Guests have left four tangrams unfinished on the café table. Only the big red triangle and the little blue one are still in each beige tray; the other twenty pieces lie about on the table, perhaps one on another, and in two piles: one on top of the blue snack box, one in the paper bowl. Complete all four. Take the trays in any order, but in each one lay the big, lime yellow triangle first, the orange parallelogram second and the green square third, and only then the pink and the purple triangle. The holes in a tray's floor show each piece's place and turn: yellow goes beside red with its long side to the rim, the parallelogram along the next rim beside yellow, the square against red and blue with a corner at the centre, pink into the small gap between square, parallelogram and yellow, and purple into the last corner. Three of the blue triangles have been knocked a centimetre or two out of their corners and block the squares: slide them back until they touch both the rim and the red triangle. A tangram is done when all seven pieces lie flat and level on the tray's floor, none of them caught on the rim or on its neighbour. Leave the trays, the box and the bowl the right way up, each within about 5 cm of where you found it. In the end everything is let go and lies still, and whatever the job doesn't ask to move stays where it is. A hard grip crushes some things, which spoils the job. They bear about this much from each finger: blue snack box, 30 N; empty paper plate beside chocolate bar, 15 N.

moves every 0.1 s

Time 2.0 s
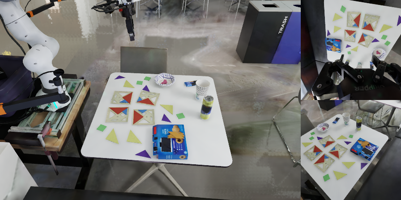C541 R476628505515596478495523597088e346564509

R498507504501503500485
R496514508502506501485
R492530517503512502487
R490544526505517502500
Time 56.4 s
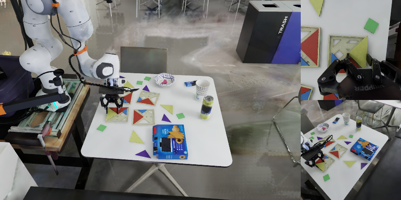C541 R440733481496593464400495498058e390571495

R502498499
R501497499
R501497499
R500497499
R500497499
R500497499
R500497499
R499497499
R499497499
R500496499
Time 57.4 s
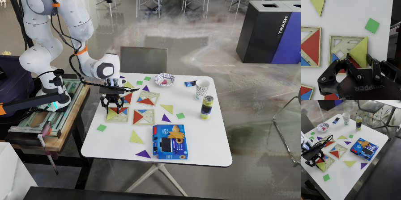C541 R441733480496593464400496498058e390571495

R500494499
R500488498500501500500
R499483498501502500500
R501478487504513496500
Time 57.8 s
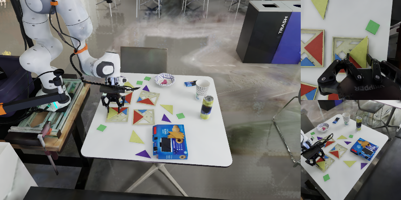C541 R443730480497593464400497501058e388570496

R502476477507523492500
R503480464511535489500
R505487457514543487500
R507494453515548486500
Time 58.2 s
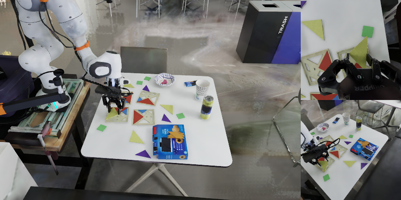C541 R445724470496596474407506537058e382568495

R510499452516550487500
R514503451516551489500
R518506451516551491500
R519515455514546493500
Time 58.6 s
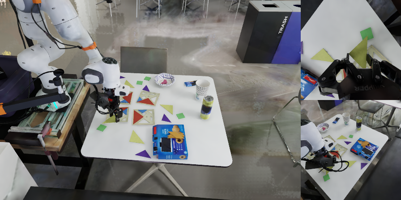C541 R448722456498600491441506581058e382569490

R518522460512540496500
R513527474509526499500
R509528486506516500500
R506522495504509501500
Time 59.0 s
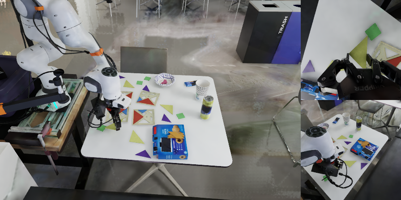C541 R451727448499600498464501593058e387572484

R505515498503506500500
R505509498502504499500
R504506497502503499500
R503506496501503499500
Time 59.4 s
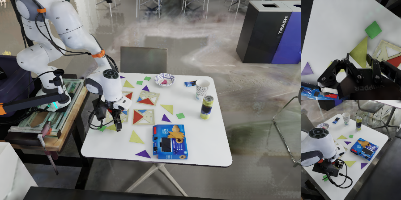C541 R452728449498600500466500594058e389573483

R502506496501503499500
R502506496
R502505497
R502503499
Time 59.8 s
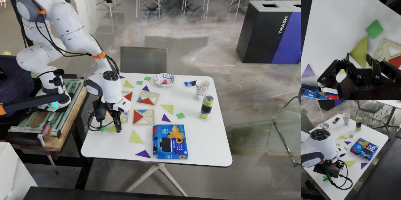C541 R452729448499600501469499595058e390574481

hold
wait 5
R498502500
R498504500
R497507500
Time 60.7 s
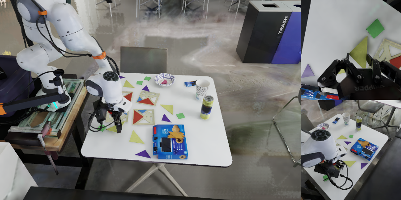C541 R453730448499600501469499595058e390575481

R496510500
R496512500
R496513500
R496513499
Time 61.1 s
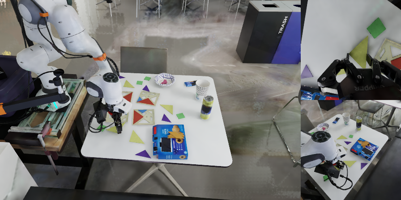C541 R453732448500600501469499595058e392576480

R496515499
R496513499
R496512498
R496509498
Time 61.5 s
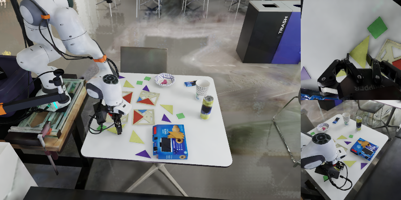C541 R452734449500600501469499595058e393577479

R496508498
R497506497499499502508
R497506497499499502508
R497505497499499502508
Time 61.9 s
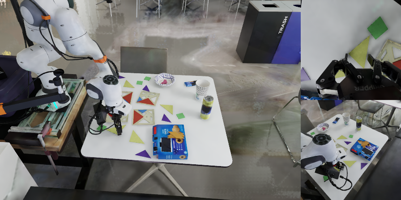C541 R452735449500600501469499595066e393577478

R497504497
R499503498
hold
hold
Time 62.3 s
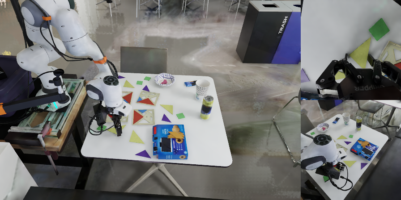C541 R452736448499600500468499595067e394578478

hold
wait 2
R500496500
R500492499
R500491497501503500507
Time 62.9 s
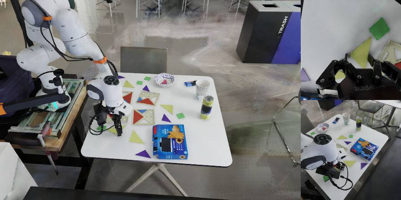C541 R452736448499600500468500595067e394578478

R500490495501505500507
R498494496501505500505
R496497498501504500500
R496498500501503500500
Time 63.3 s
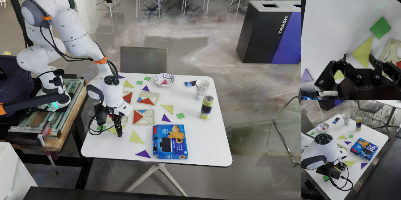C541 R453735446499600500471500596073e394578478

R496498501501503500500
R497498501
R497497501
R497497502
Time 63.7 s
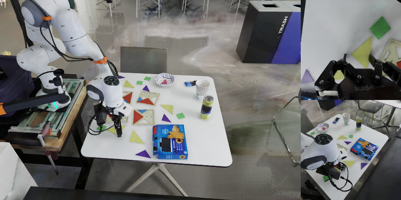C541 R453735446499600500473500596073e394578478

R497497502
R497497502
R497497502
R497497502
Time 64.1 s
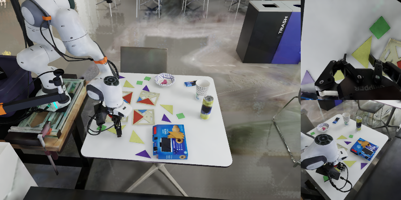C541 R452735446499600500474500597073e394578478

R497497502
R498497502
R498497502
R499497501
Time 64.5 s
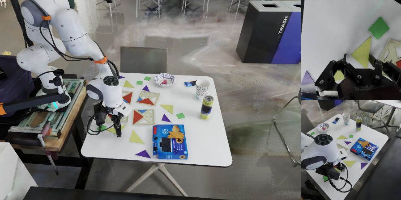C541 R452735447499600500474499597073e394577478

R499498501
hold
hold
hold
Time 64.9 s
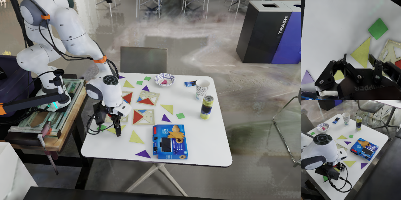C541 R452735447499600501474499596073e393577479

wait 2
R501501501
R502501502500501500500
R501504502
R501508502
R501508501
R502509501
R503508500
R503508500
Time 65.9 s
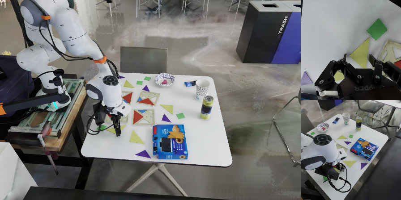C541 R451735448499600501474499596073e394577478

R504507499
R504507499
R504506499
R504506499
R504506499
R505505498
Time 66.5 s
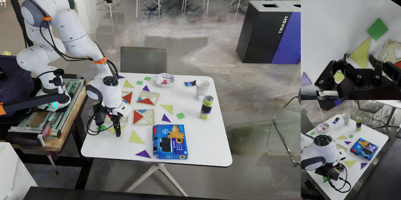C541 R451736448499600501474499597073e394578478

R504503498
R503502498
R502502498
R501502498
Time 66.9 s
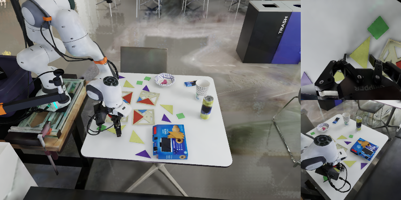C541 R452736448499600501475499597073e395578478

R501502499
R500502499
R500502499
R499502499
R499502499
R499502499
R499502499
R499502500
R499502500
R499503500
R499503500
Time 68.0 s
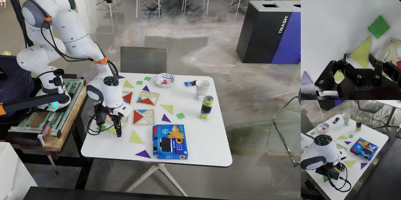C541 R452736447499600500474499597073e395578478

R499503500
R499503500
R499503500
R499503500
R499503500
R499503500
R499503500
R499503500
R499503500
R499503500
R499503500
R499503500
R499503500
R499503500
R499503500
R499504500
R499505500
R499505500
R499505500
R499505500
R499505500
R499505500
R499505500
R499505500
R499505500
R499505500
R499505500
R499505500
R499505500
R499505500
R499505500
R499505500
R499505500500500500482
R499505500500500500482
R499505501501500501485
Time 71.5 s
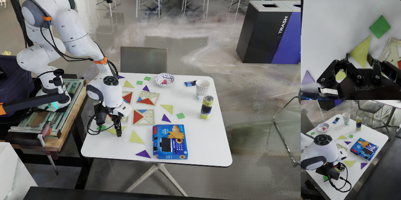C541 R453735447500600500475500597058e395578478

R497508503501500501494
R500500500500500500500
hold
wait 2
R500499500500500500508
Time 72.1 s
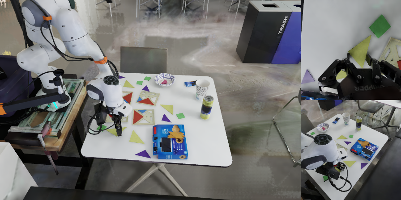C541 R453735447500600499475501597057e395578478

R501498500500500500508
R501496500500500500516
R501492499500500500509
R500500500500500500508
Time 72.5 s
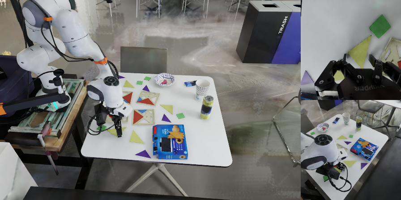C541 R453736447500600500475500597074e395578478

R500500500
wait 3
R500496500
R500494500
R500491500
R500488500
R500488500
R500488500
R499488500
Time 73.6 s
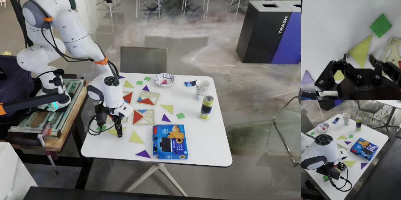C541 R453736446500600500475500597074e395578478

R499488501
R498489501
R497492502
R496495503
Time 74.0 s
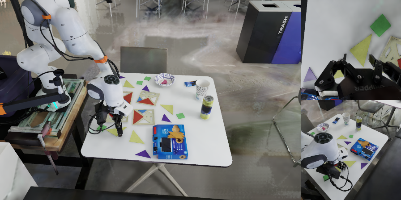C541 R454734446500600499475501597074e394577479

R496498504
R496500504
R497501502
R498501501
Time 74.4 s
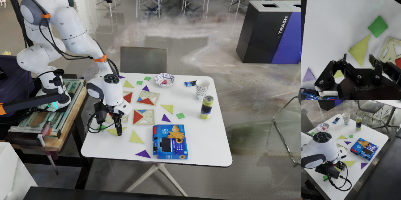C541 R453733447500600499474500597074e393576480

hold
hold
hold
hold
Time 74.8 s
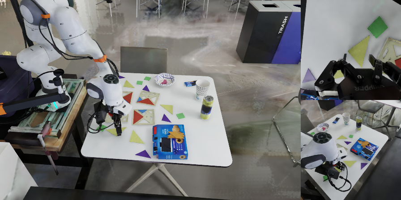C541 R453733447500600500475500597074e393576479

hold
R501496500
R501493499
R496491497500506500500
R490491495500511500500
R488500496500510501500
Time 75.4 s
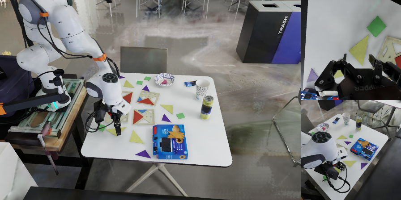C541 R452731446501600500480500598074e392575480

R488509497500508501500
R492513499500505501500
R496514499500503500500
R500513497
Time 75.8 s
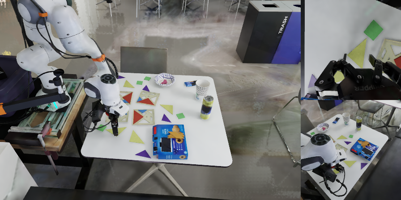C541 R450733446499600500484499599074e391575480

R501511496499500499500
R502509496
R502508496
R502507496
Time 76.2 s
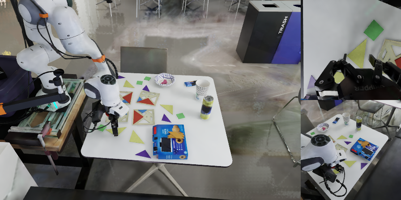C541 R450733446500600500484499599074e392576479

R502507496
R501506496
R501505498
R502503499
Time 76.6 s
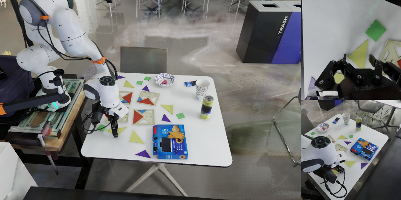C541 R449735446500600500485500599074e393577479

R503501499
R503499499
R502499498
R502499498
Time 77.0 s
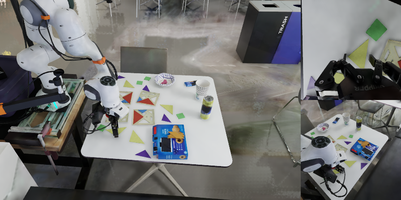C541 R450735446500600499484501599074e393577479

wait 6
R499501501
hold
hold
hold
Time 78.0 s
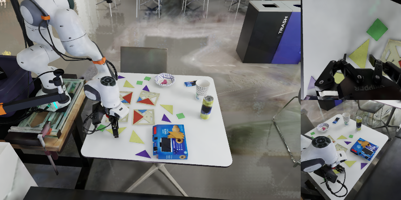C541 R450736445500600499484501599074e394577478

hold
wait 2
R500500500500500500482
R500500500500500500482
R500500500500500500484
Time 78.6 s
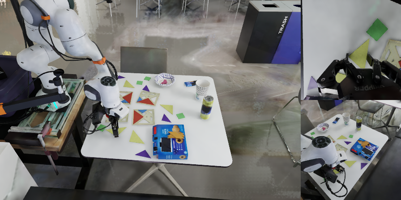C541 R450736445500600499484501599060e394577478

R500500500500500500494
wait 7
R500493500
R501485500
R499470508499489500500
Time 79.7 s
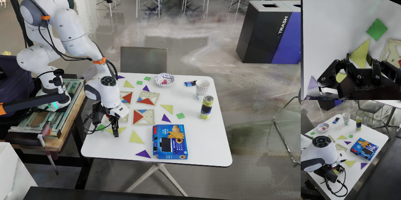C541 R450735445500600500483500599059e393576479

R497456518497478500500
R492457533495461501500
R485464546494448502500
R478477554493440503500
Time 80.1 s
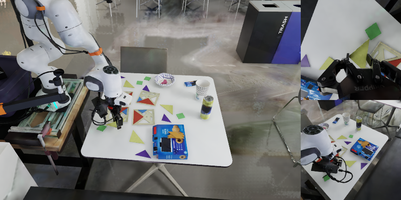C541 R451726453499600495448504585059e387571486

R476486557493437504500
R476492556493436505500
R479496555493435505500
R482505548495443505500
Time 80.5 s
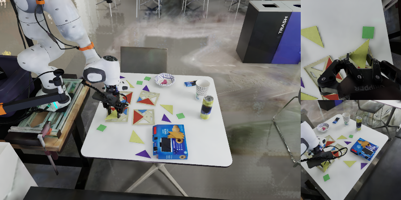C541 R445725469497599485407502537059e382568492

R485514542496451504500
R489517528499468502500
R494519518501482500500
R498515511502491499500
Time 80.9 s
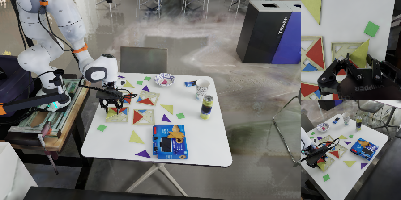C541 R441729476498598480400499504059e384569493

R500510508503495499500
R504505507503497498500
R506501507503498498500
R505500507502498498500
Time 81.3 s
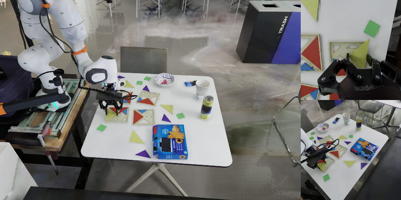C541 R441731476498598481400498502059e386570491

R505500507502498498500
R503500506502498498500
R501501504
hold
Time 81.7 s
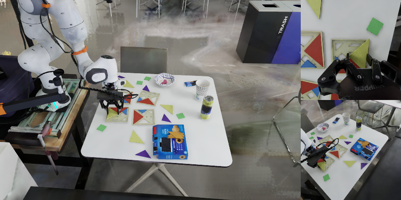C541 R442731478500598482400500501059e386570492

R498501500
R498500500
hold
hold
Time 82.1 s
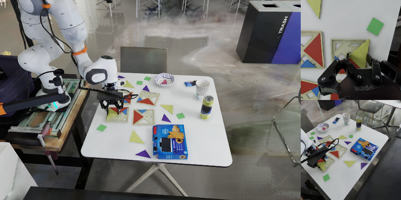C541 R442731478500598482400500500059e386570491

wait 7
R499500498
R499501496
R498502497
R499502499
R498502503
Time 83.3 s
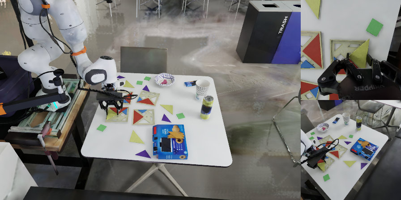C541 R441732477500598482400500499059e386570491

R498503506
R498503508
R498503509
R499502509
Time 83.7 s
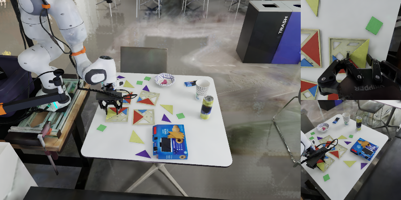C541 R441732478500598483400500498059e386570491

R500502508
R500501506
R501501505
R501501503
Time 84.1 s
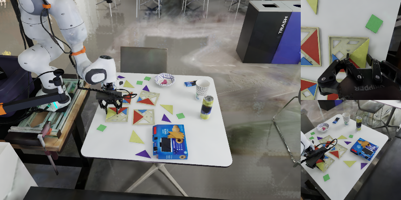C541 R440732480500598483400500498059e387570492

R501501503
R501501503
R501501503
R501501503
R501501502
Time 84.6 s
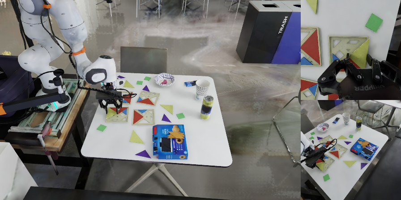C541 R440732480500598483400500500059e387570492

hold
hold
hold
hold
R499501500500499500500
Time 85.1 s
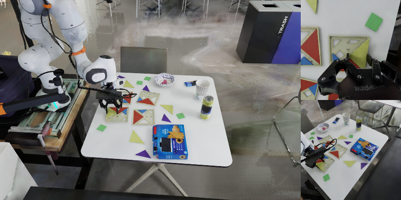C541 R440732480500598482400500500059e387570492

hold
hold
hold
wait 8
R500500499500499500507
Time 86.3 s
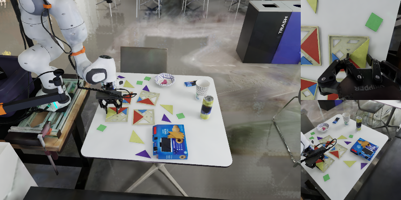C541 R440732480500598482400500499059e387570492

R500500499500499500507
R500500500500499500507
hold
hold
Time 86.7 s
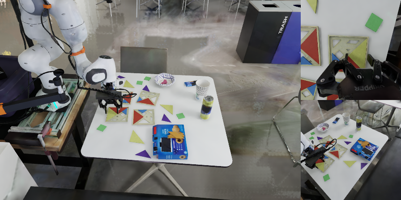C541 R440732480500598482400500499065e387570492

hold
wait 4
R501492500500503500460
R503485499500506499460
R506480500502521497460
